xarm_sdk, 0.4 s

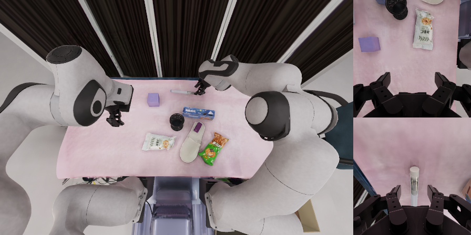R 651 -104 57, 3 47 -88, -100 6 0, 52. L 333 244 323, 1 -1 -100, -100 1 -1, 85. Camera 112 -2 863, 37 3 -93, 6 -100 -1
right.set_servo_cartesian([651.3, -104.4, 56.8, 180.0, 28.1, -93.5])
right.set_gripper_position(516)
left.set_servo_cartesian([332.6, 244.1, 322.8, -179.5, -0.7, -90.6])
left.set_gripper_position(849)

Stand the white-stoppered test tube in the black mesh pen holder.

right.set_servo_cartesian([652.3, -76.3, 38.6, 180.1, 27.9, -93.4])
right.set_gripper_position(520)
